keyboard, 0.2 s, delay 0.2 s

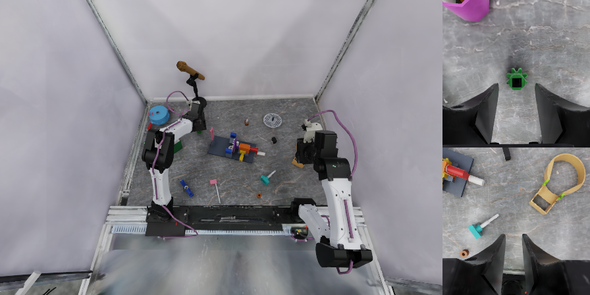R 300 734 381, -5 70 71, 100 0 7, 23. L -178 909 660, -9 76 64, 99 0 14, 46. Camera 971, -4 87 50, 100 5 0

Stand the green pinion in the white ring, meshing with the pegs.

L> d1 f1
